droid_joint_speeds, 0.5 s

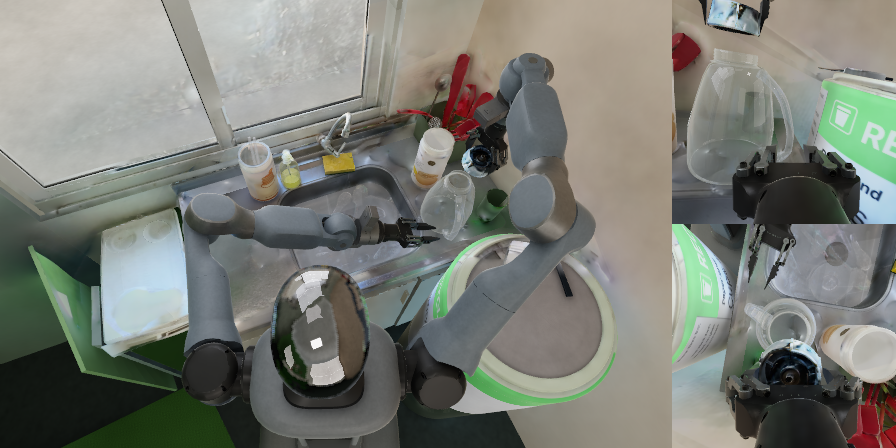R joints -101 -60 45 54 56 37 -85, 557 -429 239, 0 0 -100, 87 49 0, 89. L joints 151 78 -95 -92 -96 -10 5, 415 -323 85, 8 -97 -25, -98 -13 16, 38. Camera -103 -16 1119, 47 -1 -88, -2 -100 1

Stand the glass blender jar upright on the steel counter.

[0.09, -0.01, -0.03, 0.16, -0.03, -0.13, 0.06, 0.42, 0.02, 0.05, -0.01, 0.06, 0.00, 0.01, 0.03, 0.69]
